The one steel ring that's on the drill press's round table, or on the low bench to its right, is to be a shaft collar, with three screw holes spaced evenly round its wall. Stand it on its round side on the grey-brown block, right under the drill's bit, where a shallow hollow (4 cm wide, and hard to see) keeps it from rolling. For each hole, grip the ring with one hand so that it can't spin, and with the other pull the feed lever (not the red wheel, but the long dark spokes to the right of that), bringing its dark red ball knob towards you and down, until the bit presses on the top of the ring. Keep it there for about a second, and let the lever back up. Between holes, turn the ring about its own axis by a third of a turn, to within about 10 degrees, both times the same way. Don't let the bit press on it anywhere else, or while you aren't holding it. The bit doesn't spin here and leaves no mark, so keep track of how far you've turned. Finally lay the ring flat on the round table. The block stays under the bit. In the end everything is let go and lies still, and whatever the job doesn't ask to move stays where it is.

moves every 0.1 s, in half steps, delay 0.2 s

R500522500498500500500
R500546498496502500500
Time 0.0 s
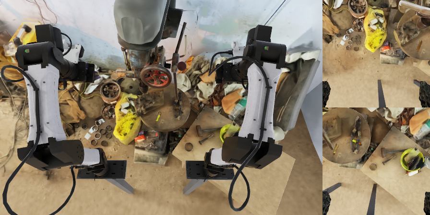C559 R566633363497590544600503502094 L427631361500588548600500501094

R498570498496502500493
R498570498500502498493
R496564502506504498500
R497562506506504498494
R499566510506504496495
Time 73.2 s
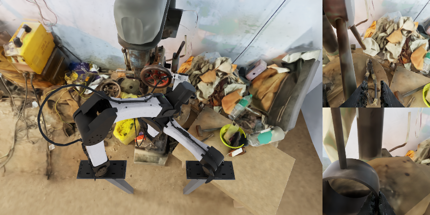C559 R483742404508507599600498492006 L525669379521551584597496478016

L495562486485506515500
L495562486485506515500
L493558487487506515500
L491550487487506513500
L491546485487506513500
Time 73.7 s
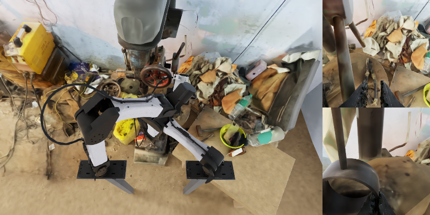C559 R483742404508507599600498492006 L526670380521551584597497478016

L491546485487504513500
L489546485489504513500
L488516477489504513500
L487488469489504513500
L487472465489504513500
L487442465489504511500
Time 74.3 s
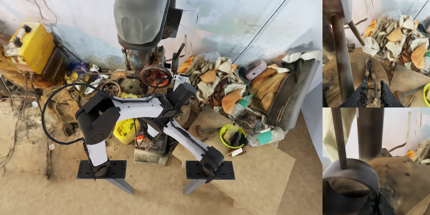C559 R483742404508507599600498492006 L526671380521551583597497477016

L485418469491502509500
L490402471493502507500
L490420471495502506500
R498496502501500490495 L492418477494502504500
R498492502500500478495 L494416480494504504500
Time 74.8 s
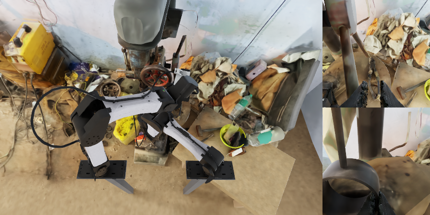C559 R483742404508507599600498492006 L525661379519554582597500477016

R498490502499500468495 L495404486494504504500
R498488500499498462495 L496400496494504504500
R496488500499498460495 L496402504494504504500
R496488498498498458495 L497412510492506505500
R498488498498498454495 L501434514491506509500
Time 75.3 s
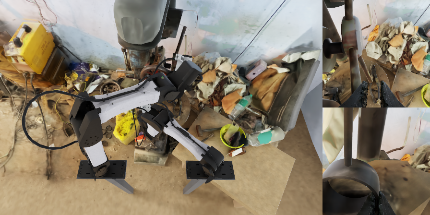C559 R483741405508506599599486493006 L524643381519553583598499479016

R498490496498498454495 L501454514489508511500
R498492496496498456495 L503468508489508511500
R499496494497498468495 L501488494487510511500
R499496494497498468495 L501492492489510511500
R496492496499498466495 L501492494489510511500
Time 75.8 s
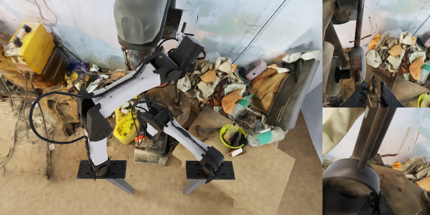C559 R482739405508506599593463494006 L525627388518552584598497480016

R496492496499498466495 L502486498491508509500
R496492496500498472495 L506484496494508504500
R494490497499498464495 L504484496496506500500
R492488497498498456495 L504482496
R490488497497498446495 L504482496
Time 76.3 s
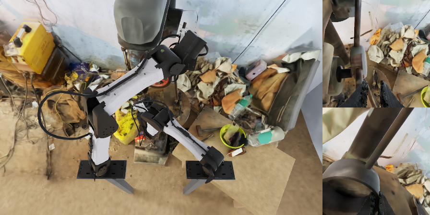C559 R482739405509506599585447496006 L525627389517557581597502478016

R490488497497498442495 L504482496
R490490497497498440495 L504480496
R488490497497500440495 L504480496
R486492495499500438495 L502482496
R484494495499500438495 L502484498
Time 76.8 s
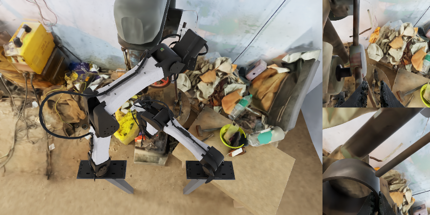C559 R481737406508505600565424498006 L525627388518558579597502476016

R488496495498500454495 L500486500
R494498495500502472495 L498486500
R496500494501502486495 L498488500
R496500494501502490495 L498490500
R498500494501502494495 L498492500
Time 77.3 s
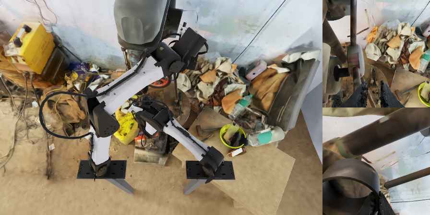C559 R480736406508504600542409500006 L526626388520559579597501475016

R498500494 L498492500
R498502494 L498492500
R498502494 L498492500
R498502494 L498492500
R500502496 L496492502
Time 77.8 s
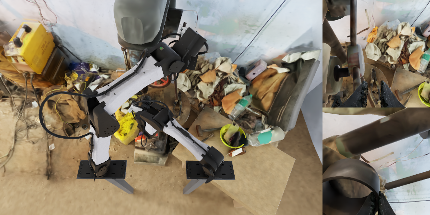C559 R480736406508504600538407500006 L526626388520559579597501475016

R502504496 L496492502
R504506498 L498492502
R504506498 L498494500
R504504498 L500494500
R502504498 L500494500
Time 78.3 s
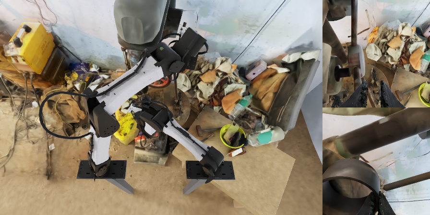C559 R479735406509503600538407500006 L526626388519558579597501475016

R504504498 L500494500
R502504498 L498496500
R502504498 L500496498
L500496498
hold
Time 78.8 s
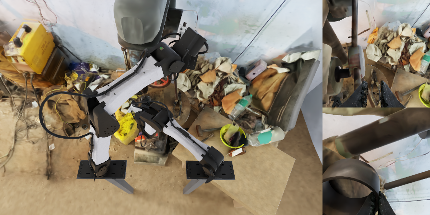C559 R479735406509503600538408500006 L526626388519558579597501476016

hold
hold
hold
hold
hold
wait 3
